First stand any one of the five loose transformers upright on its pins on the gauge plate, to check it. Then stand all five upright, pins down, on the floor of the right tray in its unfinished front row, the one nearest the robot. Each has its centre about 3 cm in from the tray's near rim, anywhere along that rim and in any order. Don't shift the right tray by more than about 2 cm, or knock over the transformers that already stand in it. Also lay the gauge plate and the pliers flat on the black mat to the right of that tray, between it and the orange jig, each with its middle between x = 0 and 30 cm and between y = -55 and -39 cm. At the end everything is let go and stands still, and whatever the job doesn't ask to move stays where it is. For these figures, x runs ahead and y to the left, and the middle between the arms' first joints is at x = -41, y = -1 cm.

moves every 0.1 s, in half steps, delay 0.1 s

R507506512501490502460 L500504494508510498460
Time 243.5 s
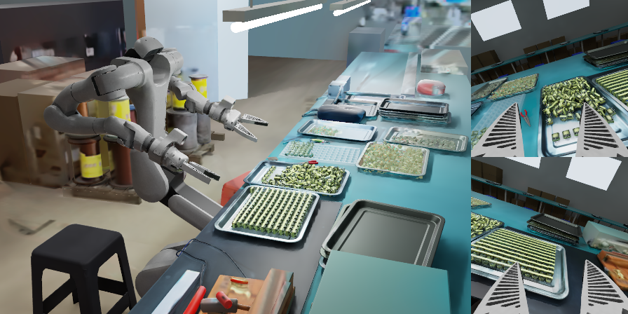C520 R480662633586538466478468408119e336625711 L528657754589534468459527413119e411599853

R514512523503480505460 L499510490514520496460
R528524544506464509460 L497522480528538495460e493460506
R541528561507450511461 L497530474538554494460e499458504
R550530570507442512470 L499538480544558494462
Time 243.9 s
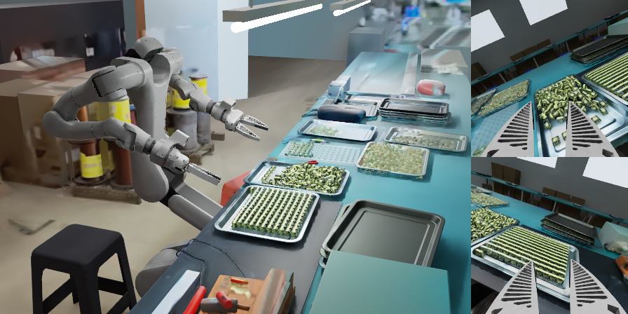C520 R484667642589545490503472404044e340635698 L528660749580537452440544433042e413593854

R553528569507440512492 L496538476544560493486
R555528566507438511500 L493538467545564492500e552486507
R554528564507438511500 L495538466545564492500e559504505
R551528561506438513500 L506526469543564491500
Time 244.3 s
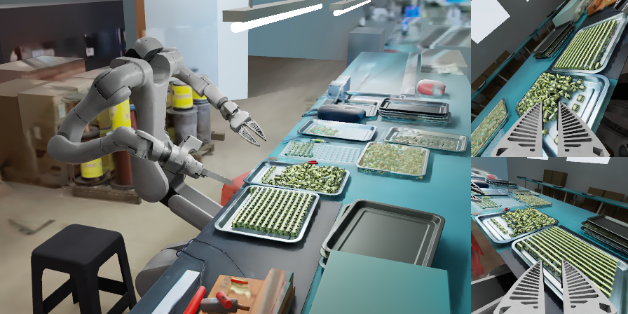C520 R493674656582551527542480411035e351651672 L526668745559550437424560476028e421587855

R552528563506438513500 L503524466543566491500
R553528558505440511500e623490339 L501526465545566490500e611502489
R554526556505440511500e636472352 L500528463545566490500e618506477
R549526537501448510500 L511518462544566486500
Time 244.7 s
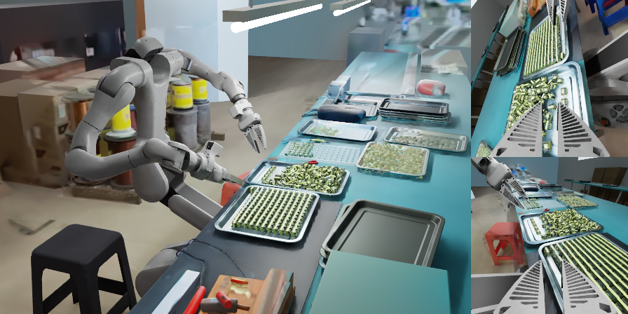C520 R502683676551555567581495442035e377654641 L525676740529571436431562537028e443586853

R550512524502456506500 L509520463544566486500
R541500516502470501500e601474450 L505524464544566488500
R535494507502480499500e569470457 L505522465544566488500
R521498494498492499500 L525496477531548485500e596538456
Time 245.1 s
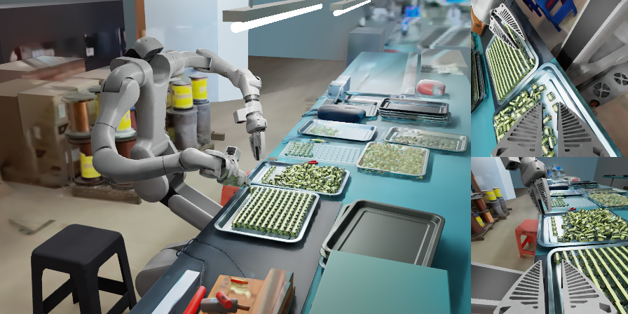C520 R508687683530555578593500464035e397650629 L520684735509585447452550572028e463585846

R514492492 L543490474542564480500e629610439
R503496497e497478474 L545494465554584477500e677588405
Re496472468 L542496441564604475500e732520359
R502500491 L544496424575626472500e774448303
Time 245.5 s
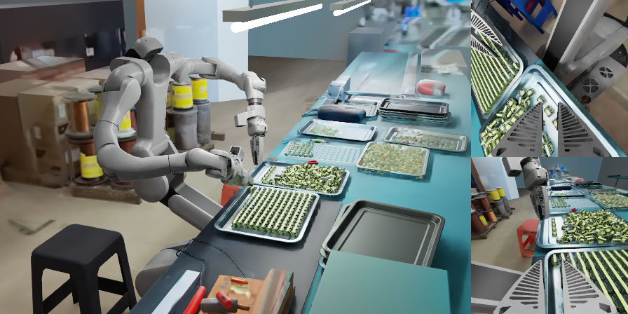C520 R509686682530555578593499464035e399647625 L520689737502589455462542582028e471594842

R503498495 L545492422584638467500e790384259
Re497474474 L551490428594648463500e793342219
Re495466466 L554484448594646458500e771316214
R500500492 L563480471595640454500e747294215
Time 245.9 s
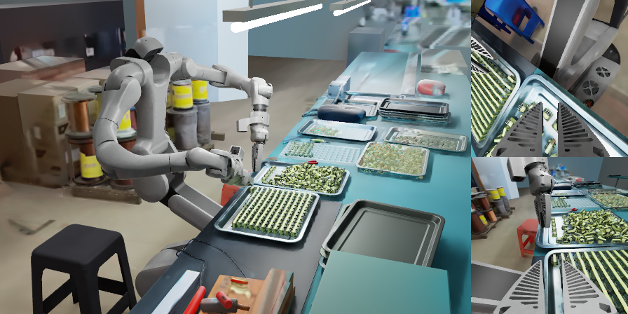C520 R509686682530555578594499465035e399644622 L517693726491591459479538590028e486600832

L572474499590626451500e708288241
L585470531586608448500e669288273
L598466559577588448500e626298311
L609462574564566452500e584320356
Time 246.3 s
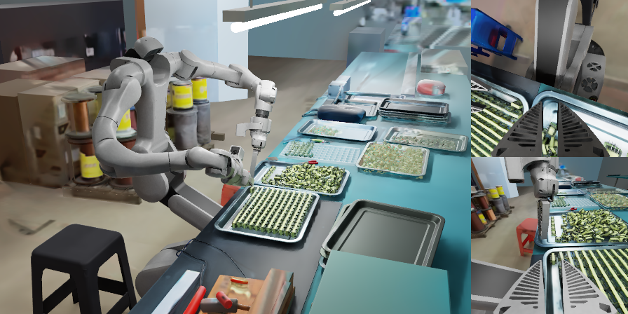C520 R509686681530556577593499464035e399643620 L513695717484596475510527596028e502594817

L607458569547544458500e546356403
L588454543527524470500e519406445
L548462500505508486500
L511490495
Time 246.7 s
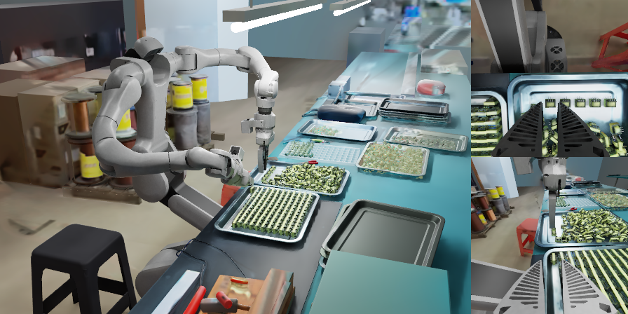C520 R509686682530555577593499464035e398642620 L527690727500600501536499593028e512575801

hold
hold
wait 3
L499516498
L499534498499498498500
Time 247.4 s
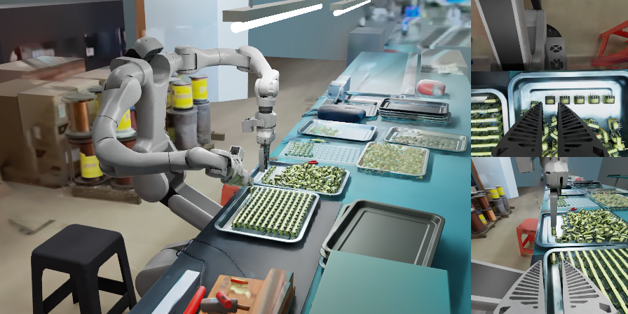C520 R509686682530555578593499464035e398642619 L527690726501600501536499593028e512575801

L498544501
L494544502501496502500e505494480
L496536501e506482478
L513516494
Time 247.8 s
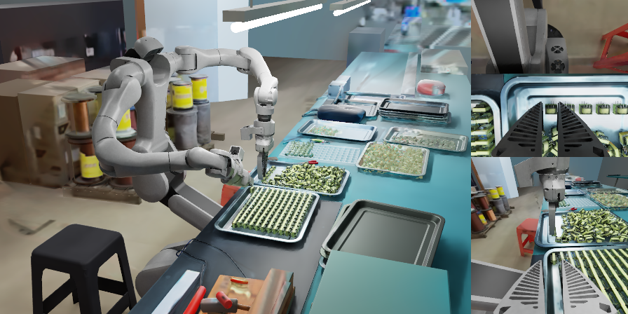C520 R509686682530555578593499464035e398642619 L525698727499600501535499594028e513577799

L509512495
L501512498
L500510500e502482483
L501506502e502480485
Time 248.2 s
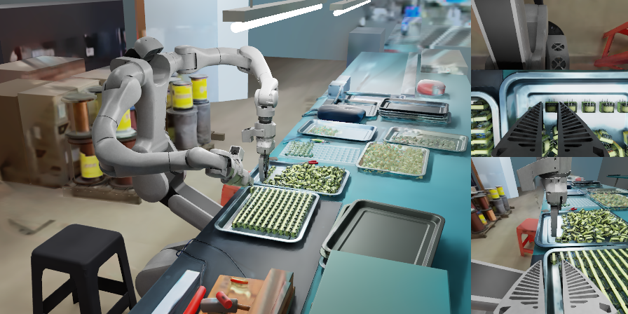C520 R509686682530555578593499464035e398642619 L526701726500600501535499594028e513575797

L511492495
L503498497
L500500500500500500489
L499502502502500499489
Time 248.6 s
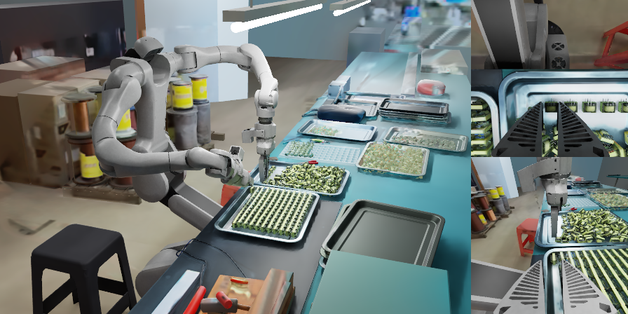C520 R509686682530555578593499464035e398642619 L527701725501600500535500594025e513573795

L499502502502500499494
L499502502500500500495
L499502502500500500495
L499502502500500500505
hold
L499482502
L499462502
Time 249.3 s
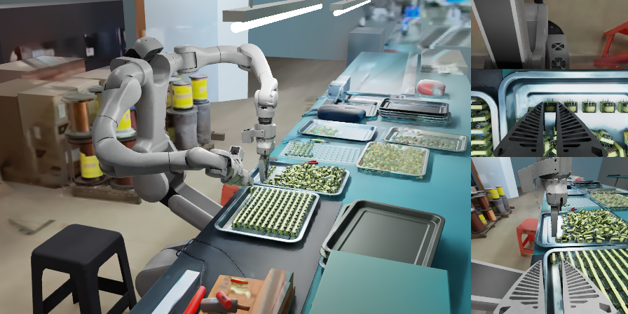C520 R509686682530555578593499464035e398642619 L527700726501600501534499594022e513571795

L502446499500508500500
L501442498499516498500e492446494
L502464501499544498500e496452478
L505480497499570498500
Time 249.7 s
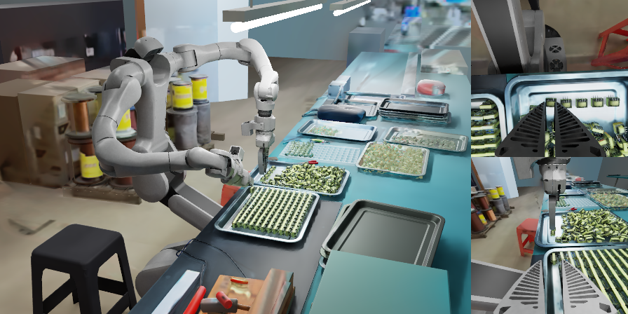C520 R509686682530555578593499464035e398642619 L526692727500600501543499590015e512567796

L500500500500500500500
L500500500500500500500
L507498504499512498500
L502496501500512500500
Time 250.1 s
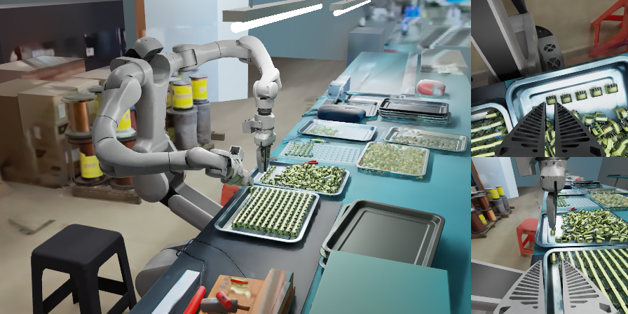C520 R509686682530555578593499464035e398642619 L527691727501600501559499581015e512564793

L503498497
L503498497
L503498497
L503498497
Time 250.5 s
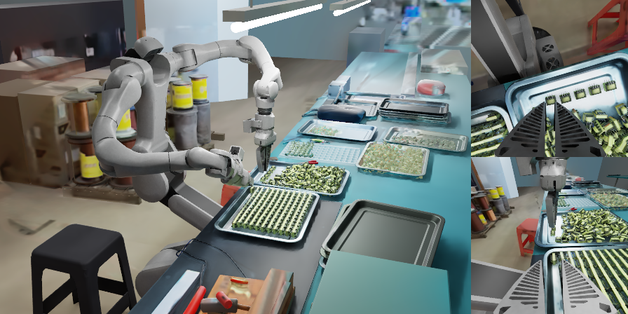C520 R509686682530555578593499464035e398642619 L527691727501600500559499580015e512564793

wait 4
L500492500500494500512
L500484500500490500512
L499488502500476500507
L497496505500466500500e493478504
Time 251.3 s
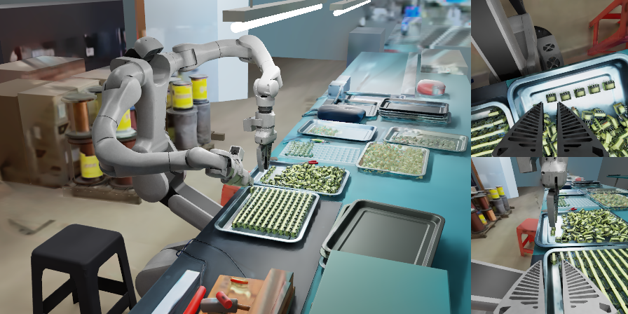C520 R509686682530555578593499464035e398642619 L527689726501600500553499585026e512562794

L497498503500472500500e493474498
L503490495499482498500
L499494496500490500500
hold
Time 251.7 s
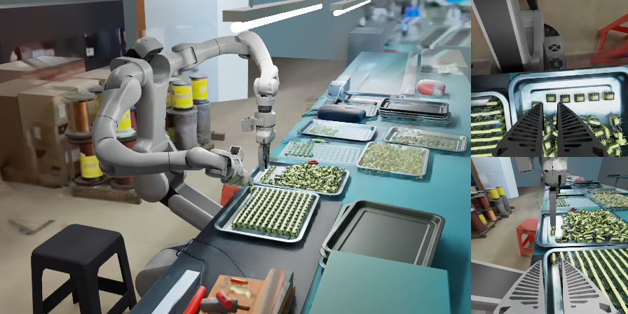C520 R509686682530555578593499464035e398642619 L527689726501600500541499591026e511560794

L497502503
L497502503
L497502503
L496500501
hold
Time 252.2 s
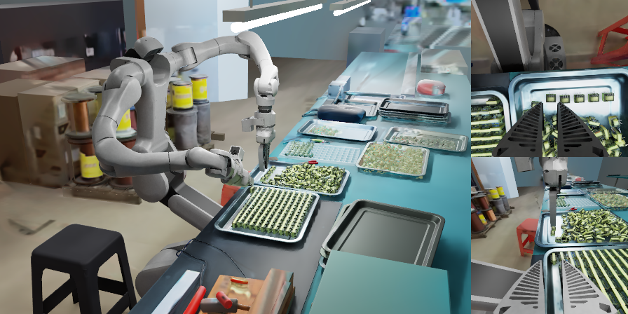C520 R509686682530555578593499464035e398642619 L527689727501600501539499592026e511560794

hold
hold
L497518503500502500500
L495536505
L495548503
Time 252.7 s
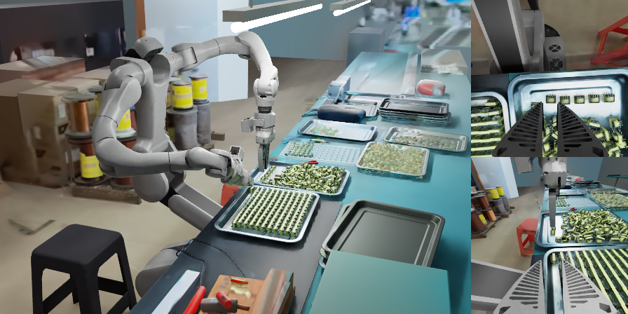C520 R509686682530555578593499464035e398642619 L526692727501600501540499592026e511561793

L496548501
L500538500e506508482
L502530499e506502482
L509514494
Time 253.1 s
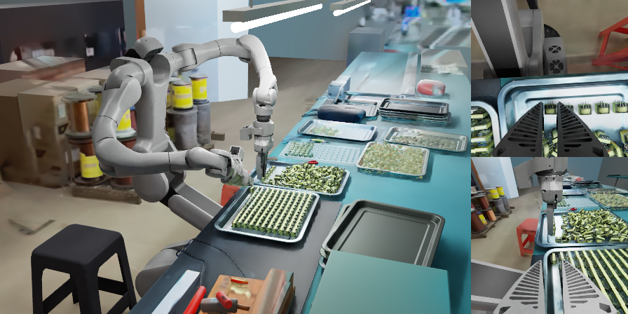C520 R509686682530555578593499464035e398642619 L525700728500600501540499592026e512564792

L506510492
L503508495
L503504497
L504502499
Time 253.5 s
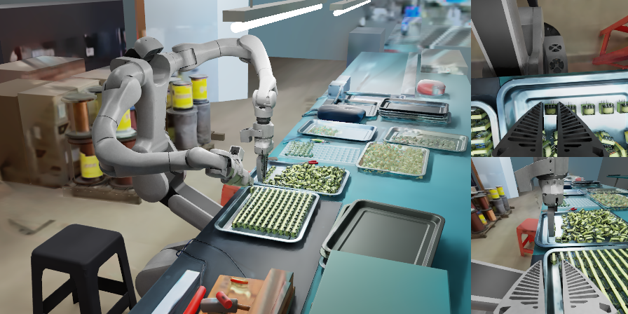C520 R509686682530555578593499464035e398642619 L525701727501600501540499592026e513564790

L504502499
L504502499
L504502499
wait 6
L500500500500502500490
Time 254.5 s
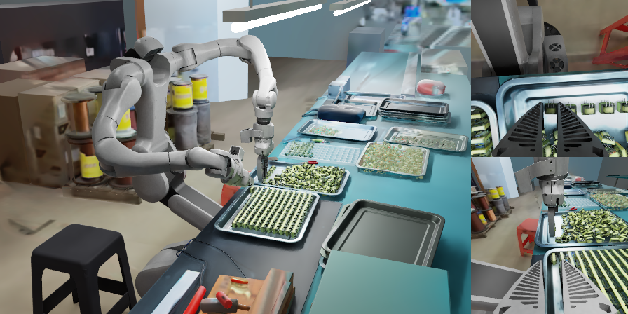C520 R509686682530555578593499464035e398642619 L525701727501600501540499592026e513564790

L500500500500502500490
L498500501500500500494
L498500501500500500495
L498500501500500500495
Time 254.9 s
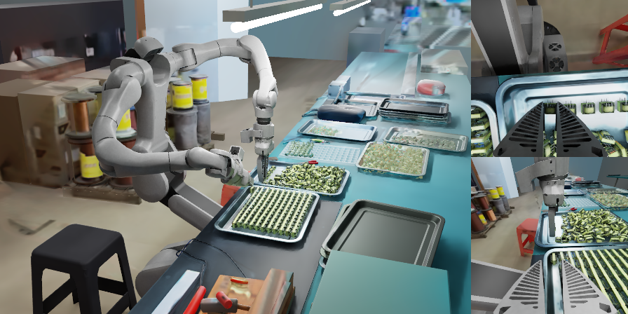C520 R509686682530555578593499464035e398642619 L526701727501600501540499591022e512563790

L498500501500500500505
hold
L500480500
L502462499
L501446498500506500500
L500442500500512500500
L501464502500542500500
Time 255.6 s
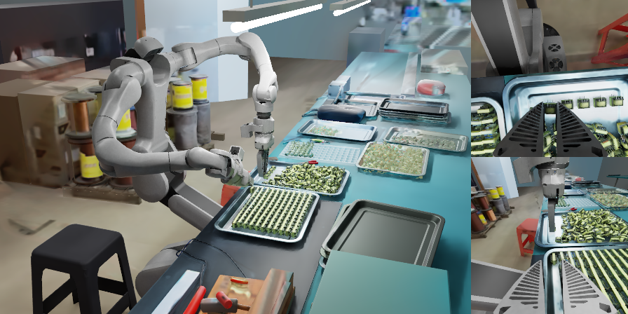C520 R509686682530555578593499464035e398642619 L526694727501600501543499590022e512561791

L499488502500568500500
L498502507502580501500
L492506508502584501500
L489508511503586503500
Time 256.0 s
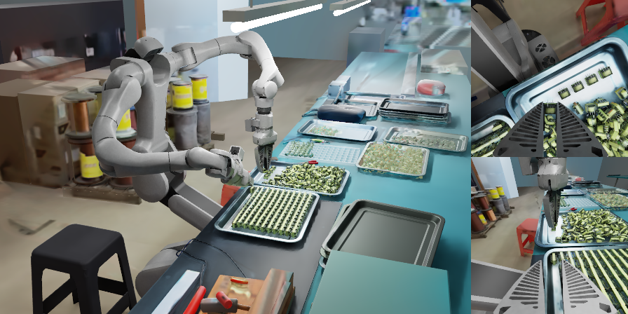C520 R509686682530555578593499464035e398642619 L528691726503600499580498561022e512560789

L485512514503586505500
L480516520505584505500
L477516523505590505500
L485506514505592503500
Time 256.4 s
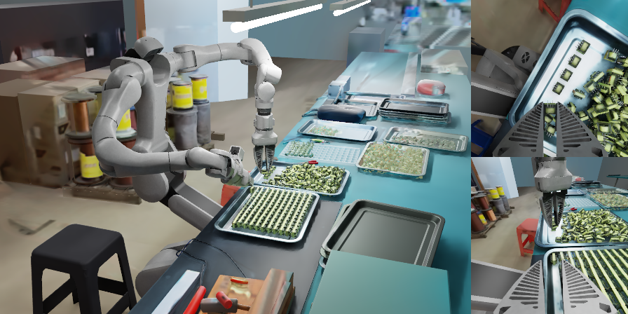C520 R509686682530555578593499464035e398642619 L528693726502600498600498509022e513564789

L489498511504596501500e481428491
L489500507502578501500e484436486
L489504505502558501500e490454484
L493498498500526500500
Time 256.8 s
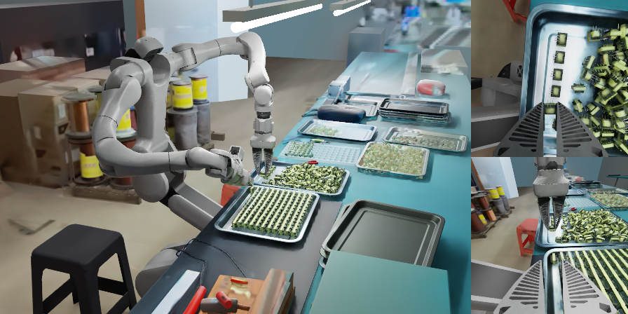C520 R509686682530555578593499464035e398642619 L527696728501600499595499468022e512559789

L498496494499506498500
hold
hold
hold
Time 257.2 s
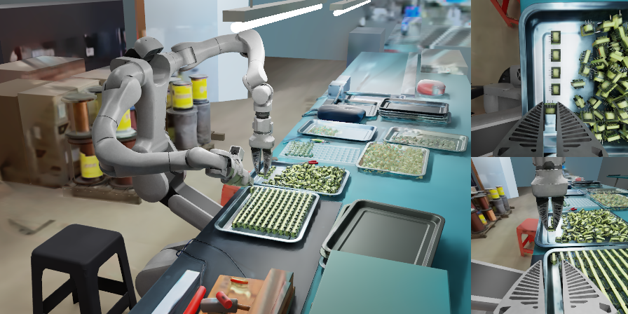C520 R509686682530555578593499464035e398642619 L527696727501600499594498465022e511557788

hold
L501512502
L503524503
L503528503
Re501480481 L504524501
Re501480481 L502516499500500500514
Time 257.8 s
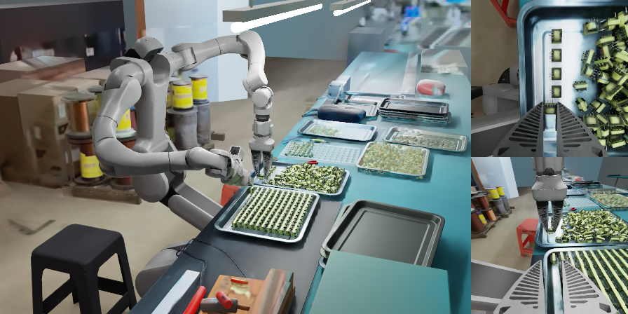C520 R509686683530555578593500465035e398642619 L527699728501600499594498465022e512559787

R504498493 L502508499500500500508
L504504499
L504502499
hold
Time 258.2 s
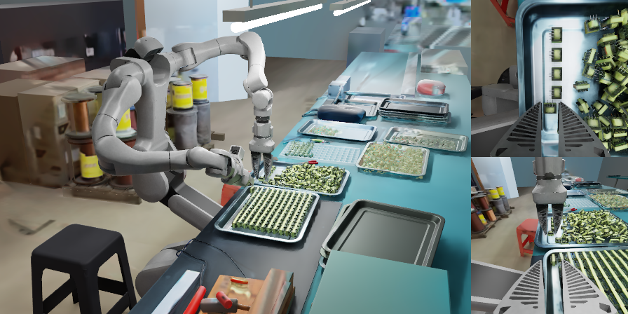C520 R510686682530555578593498464035e398640618 L527700728501600499594499465031e512560787

hold
R507500519502500499506
R514502536502500499506
R527506571 L500482500
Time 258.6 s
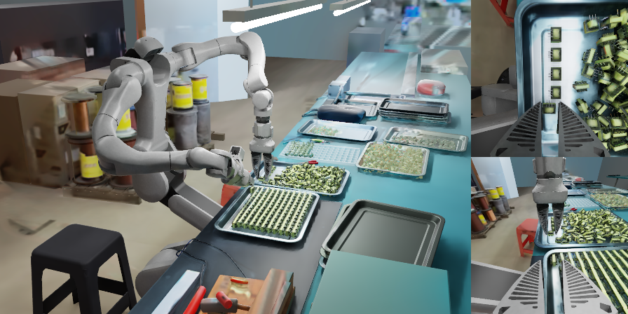C520 R510686685530555578593499464039e400641619 L528700728502600499594498465031e512559787

R538510597e548524524 L500464500e488466501
R546506616e559530536 L517446516500496500500e481454515
R551504615 L536436526500492500500
R545502606 L566438546498484499500
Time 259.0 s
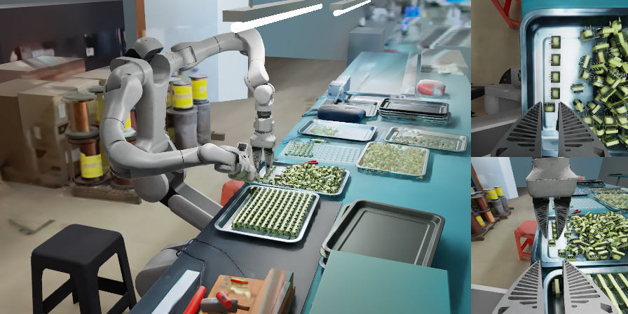C520 R517690703530555578593500464039e407645624 L529694730501600500594499467031e510555789

R539500591 L587444562498478499500
R529500563 L595446570498476499500
R519500540 L597446567498476499500
R511502518 L593448568498476499500
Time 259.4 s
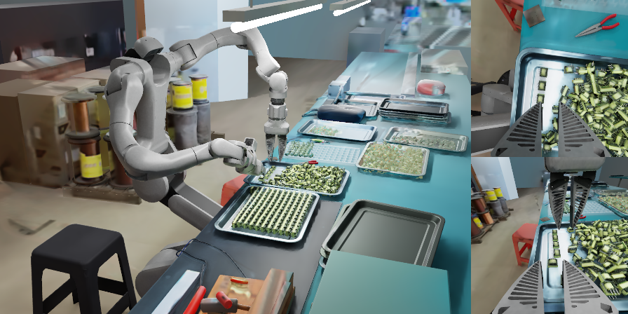C520 R523690719530555578594499465039e415650631 L545684744500600500598500480031e506549797

R503504505 L593448568499476498500
R501504498 L593448568499476498500
R501506498 L593448568498476499500
R501506498 L591450571498476499500e498482478
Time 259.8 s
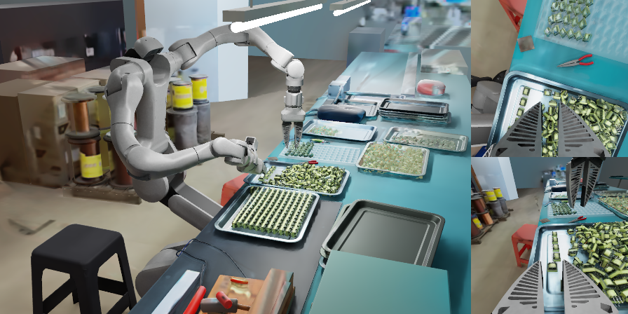C520 R524690721530554578593499465039e417650633 L565673760501600500600499498031e504547799

R501504498 L591452571499476498500e502482462
L584448552499480496500
L567458542499484498500
L545472529500490500500e505484424
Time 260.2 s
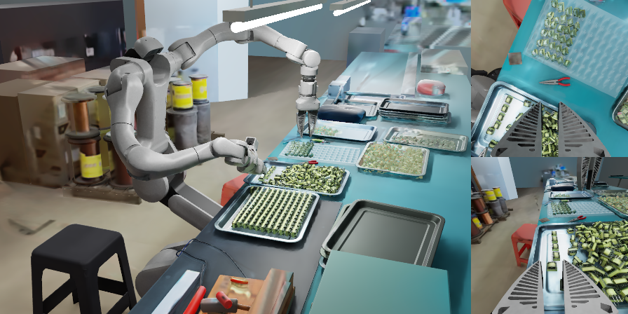C520 R524690721530555578593499464039e417650633 L579667775500600500599500515031e505545792

L542468510499496496500
L522480496
L511488493
L500494492
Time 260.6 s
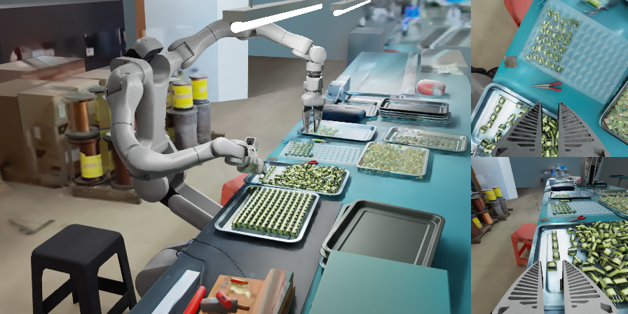C520 R524690721530555578593499464039e417650633 L584664777501600501599499516031e505543783

L498496494
L498498494
L499498496
hold
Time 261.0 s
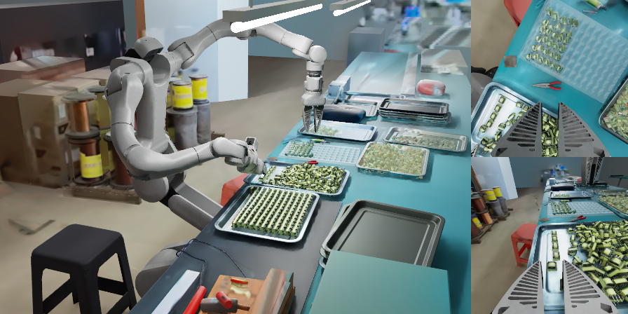C520 R524690721530555578593499464039e417650633 L584663776501600500599499516031e505543782

hold
hold
R501514510
R503528520499502502500
R505534528
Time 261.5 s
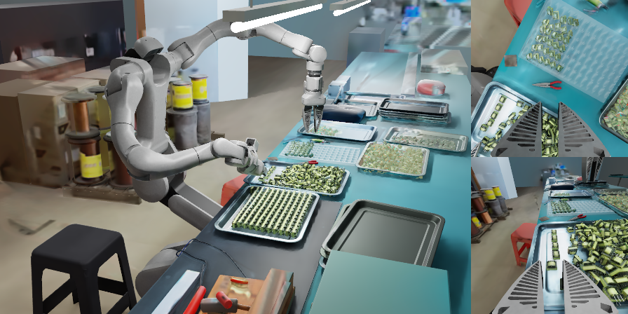C520 R524692722531555577593499464039e417651634 L584663776501600500599499516031e505543782

R505536528501502502500
R508526521
R506520515
R505510509
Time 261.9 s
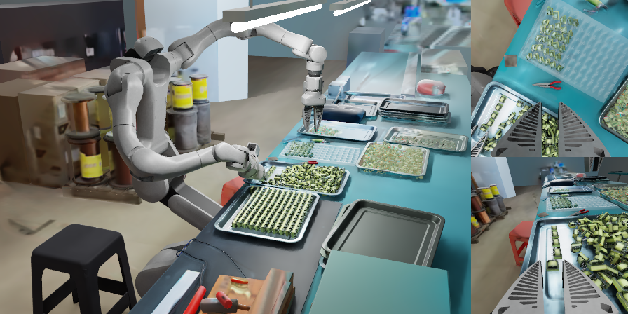C520 R526699726531556577593500463039e418653637 L584663776501600500599499516031e505543782

R501502504
hold
hold
hold
R500500500499500498476
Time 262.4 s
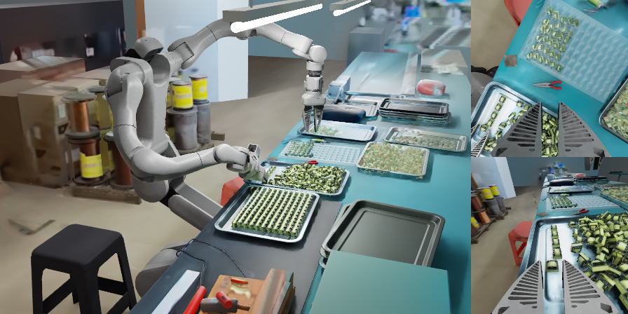C520 R526700727531556577593500463039e418653638 L584663776501600500599499516031e505543782

R500500500499500498476
R497500503502500499489
R499500502502500499493
R500498500500500500493
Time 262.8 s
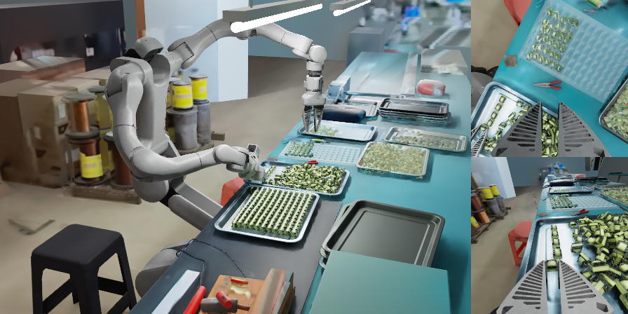C520 R526700727531555577593499463023e418653638 L584663776501600500599499516031e505543782

R500498500500500500493
R500500500
hold
R498480494
R497460488
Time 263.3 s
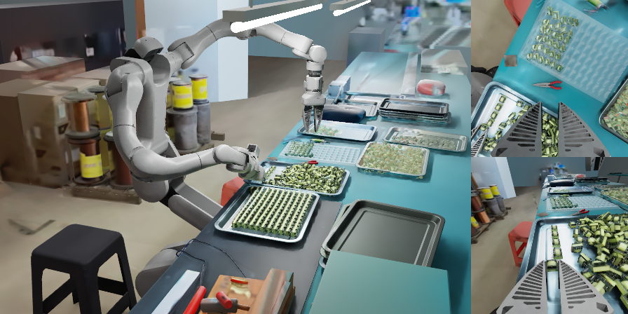C520 R526699727531555577593499463023e418653637 L584663776501600500599499516031e505543782

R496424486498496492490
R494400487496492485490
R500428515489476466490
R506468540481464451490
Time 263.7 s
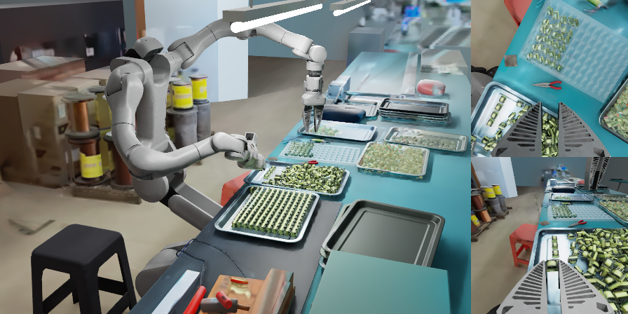C520 R525684726532555577595487470009e419650633 L584663776501600500599499516031e505543782

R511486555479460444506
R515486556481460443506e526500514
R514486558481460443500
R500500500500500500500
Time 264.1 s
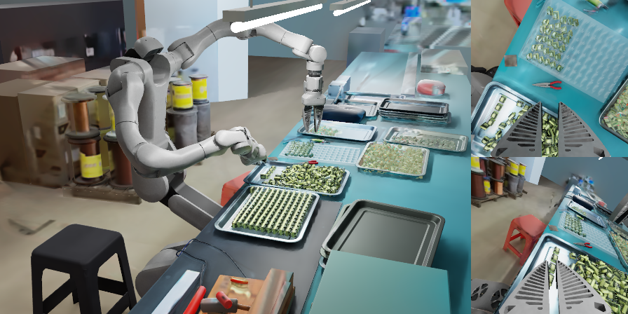C520 R527683735532555578588452498014e422649633 L584663776501600500599499516031e505543782

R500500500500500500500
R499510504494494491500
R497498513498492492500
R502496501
